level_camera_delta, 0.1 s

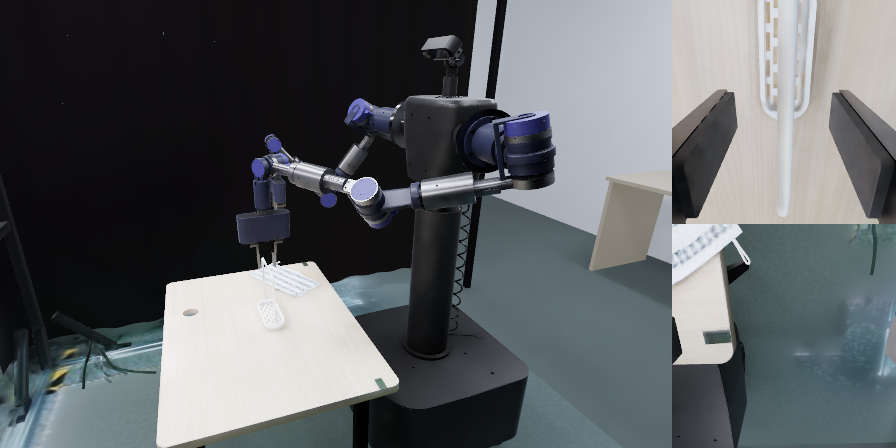R -244 570 1643, 1 100 0, -32 0 95, 90. L -222 563 1175, 0 100 -1, 92 0 38, 42. Camera 763, 0 34 94, 100 0 0

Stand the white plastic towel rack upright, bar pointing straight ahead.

R500500500 L500507500500500500501
